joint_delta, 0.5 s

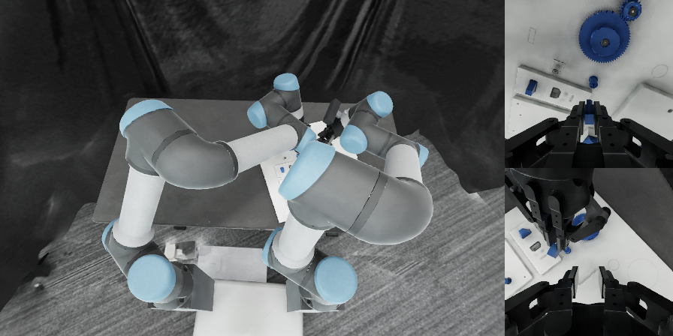R joints -211 -83 120 -124 -64 -98, 511 -277 121, 18 41 -90, 91 -41 0, 25. L joints -226 -56 88 -120 -112 -86, 492 -198 80, -28 -24 -93, 65 -76 0, 11. Camera -92 -42 1046, 46 2 -89, 1 -100 -2

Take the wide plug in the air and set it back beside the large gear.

R500500500500500500499 L508513486399492243489
